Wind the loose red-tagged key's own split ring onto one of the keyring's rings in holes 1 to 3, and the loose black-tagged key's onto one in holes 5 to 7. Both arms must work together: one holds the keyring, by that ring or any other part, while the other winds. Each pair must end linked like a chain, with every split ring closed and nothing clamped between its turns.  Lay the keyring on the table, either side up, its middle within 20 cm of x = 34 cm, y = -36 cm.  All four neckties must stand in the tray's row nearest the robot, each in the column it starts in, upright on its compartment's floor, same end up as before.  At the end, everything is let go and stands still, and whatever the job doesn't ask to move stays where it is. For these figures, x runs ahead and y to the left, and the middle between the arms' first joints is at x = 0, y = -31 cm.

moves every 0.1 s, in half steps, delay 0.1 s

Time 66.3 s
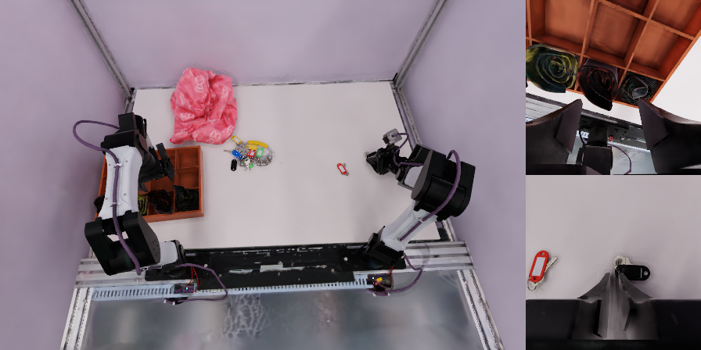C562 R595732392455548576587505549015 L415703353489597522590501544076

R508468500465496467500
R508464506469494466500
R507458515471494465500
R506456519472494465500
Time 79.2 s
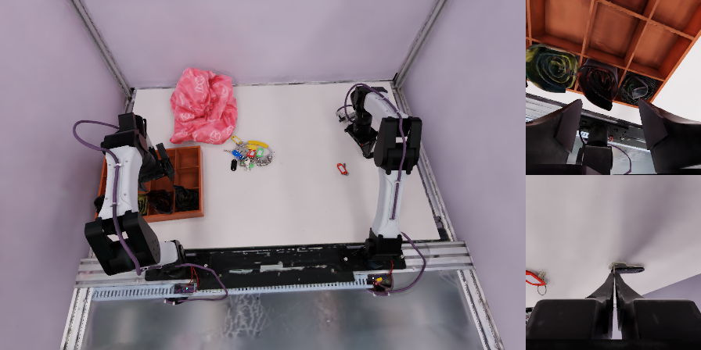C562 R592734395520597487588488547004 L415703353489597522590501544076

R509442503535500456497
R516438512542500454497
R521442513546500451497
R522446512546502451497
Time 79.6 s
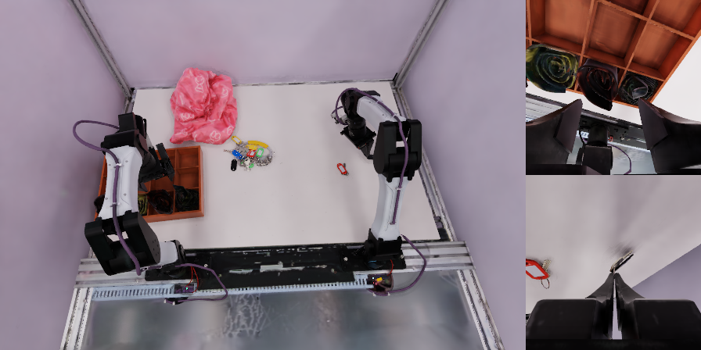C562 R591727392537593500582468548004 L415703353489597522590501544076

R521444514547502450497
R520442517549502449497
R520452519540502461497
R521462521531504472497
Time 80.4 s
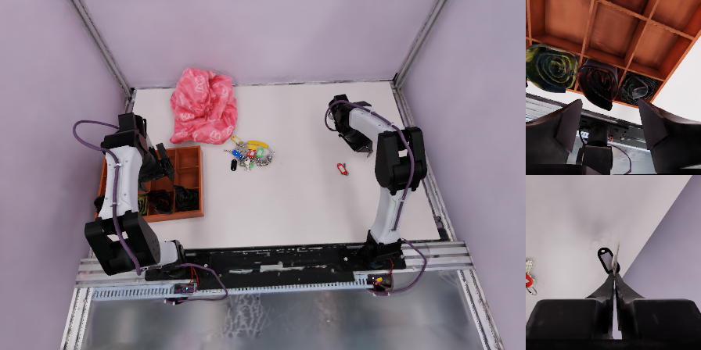C562 R592721393557580519569440540004 L415703353489597522590501544076

R513486509510506493497
R509488503507504496497
R505492503
R502494501
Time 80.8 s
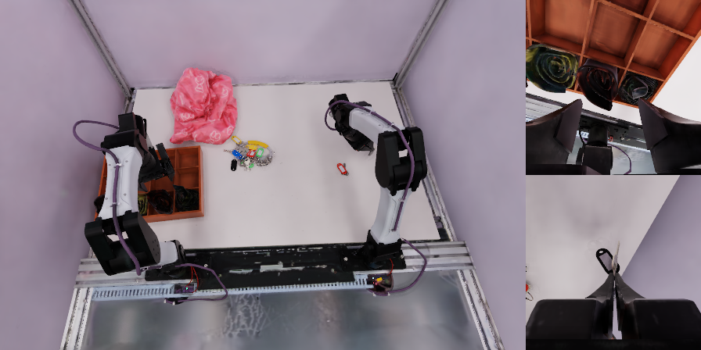C562 R593719394560577522568437537004 L415703353489597522590501544076

hold
hold
R499504498
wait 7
R500504494485494505497
R503506489471488509497
R504506484459484510497
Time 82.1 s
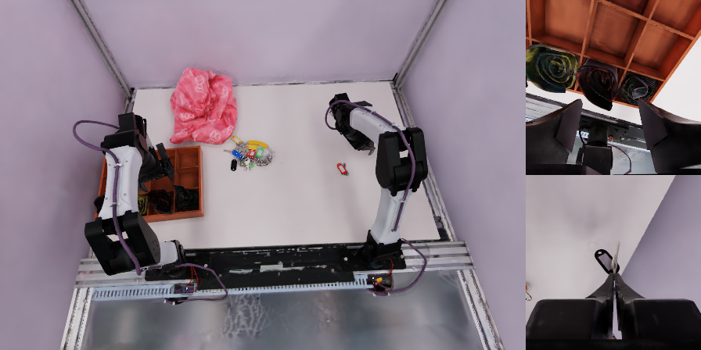C562 R594719393560578521568437538004 L415703353489597522590501544076

R502506485452480515497
R499512484446476514497
R497520476440474516497
R498522471438474517497
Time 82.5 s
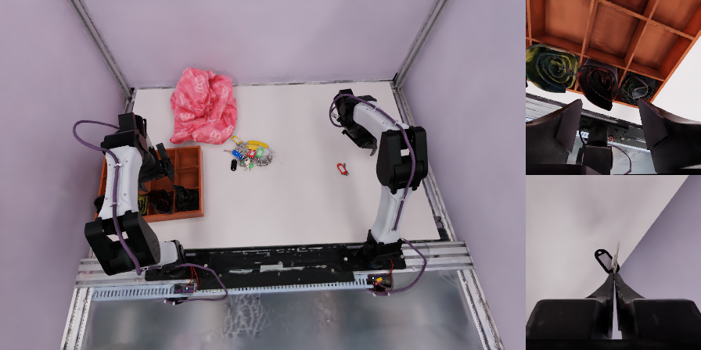C562 R595718393554583512568448552004 L415703353489597522590501544076

R499520469436474517497
R499516471438474517497
R499516469436474517497
R498514467436474517497
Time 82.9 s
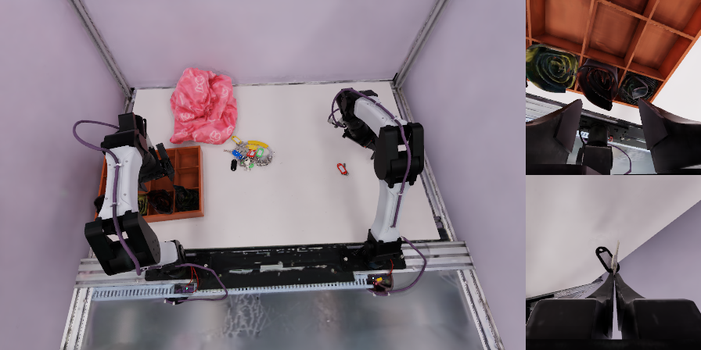C562 R596719391549587498564466569004 L415703353489597522590501544076

R498514467437476519497
R500512465435476520497
R499512463435476520497
R498510467448480516497
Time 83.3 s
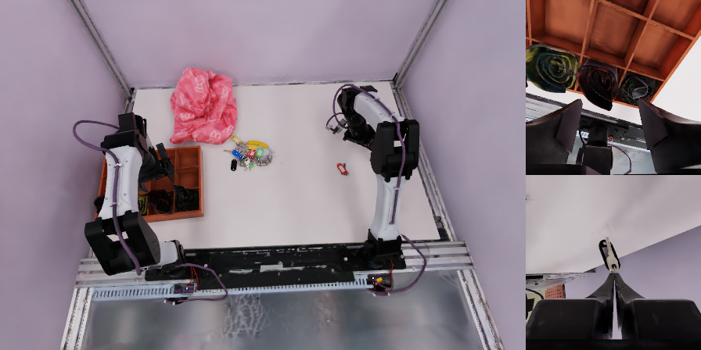C562 R596720389544588483558487580004 L415703353489597522590501544076

R494508468460486512497
R494504475471492509497
R494504481479494506497
R493506485481496506497
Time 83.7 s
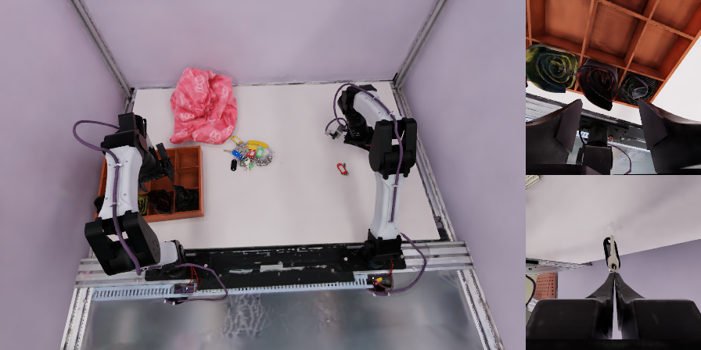C562 R596720387543587476555496583004 L415703353489597522590501544076

R494508487483496505497
R494508487485498505497
R497506490489498504497
R498500492494500502497
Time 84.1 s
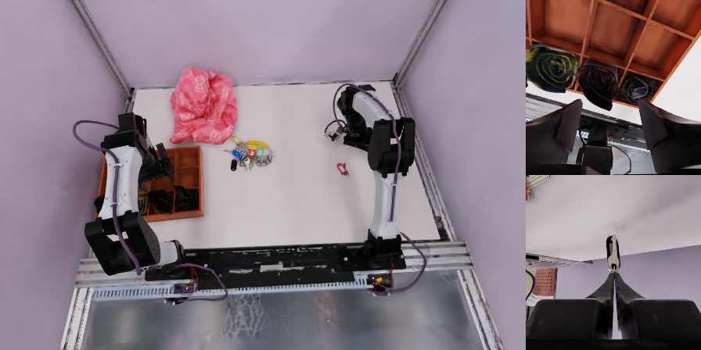C562 R596721386541586470554503584004 L415703353489597522590501544076

hold
hold
hold
hold
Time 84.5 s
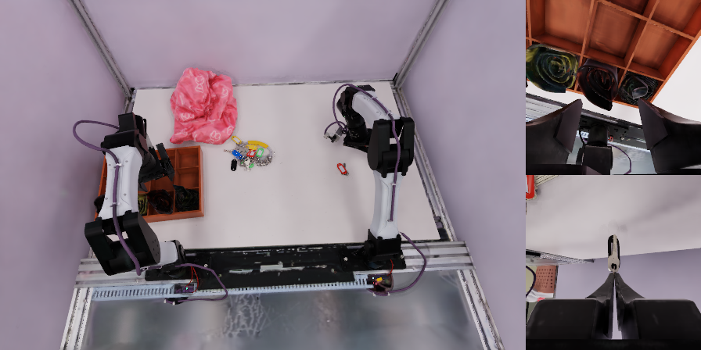C562 R596721385541586469554505584004 L415703353489597522590501544076

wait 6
R499498509514502510497
R496496514525506522497
R493494519535508531497
R492488521543510537497
R490484528546508540497
R485490532548508542497
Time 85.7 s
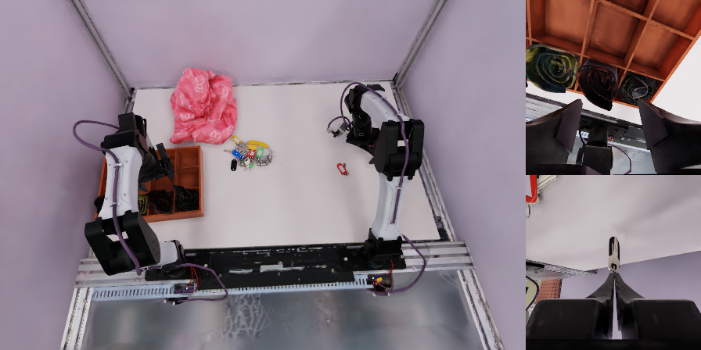C562 R596720386527594481559500581004 L415703353489597522590501544076

R481496535546506542497
R481500535546506542497
R481498539548506542497
R479496542551506543497
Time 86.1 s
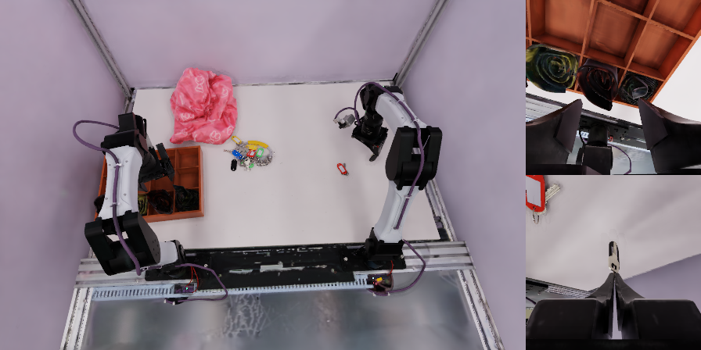C562 R595719387509599496564497577004 L415703353489597522590501544076

R478492544553506542497
R477488549555506542497
R478486551555506542497
R478484553557506541497
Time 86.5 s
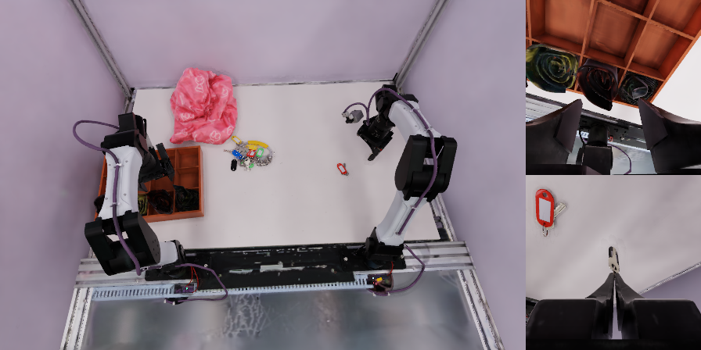C562 R594719389492599514569495572004 L415703353489597522590501544076

R477486555557506543497
R477488555557506543497
R476488558559506543497
R476486560559506543497
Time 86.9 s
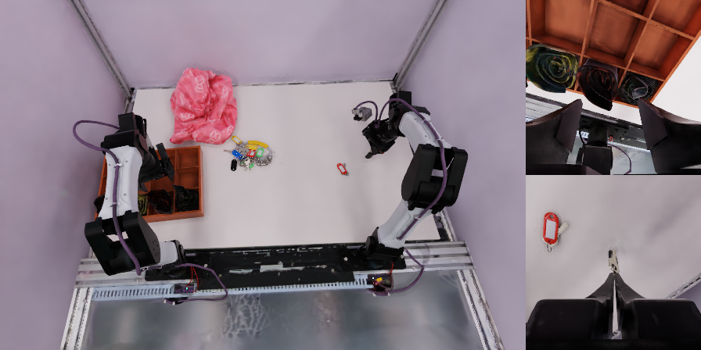C562 R593720391477592533574495567004 L415703353489597522590501544076

R476482560562508544497
R478474563563508543497
R479472563563508543497
R480466565565506543497
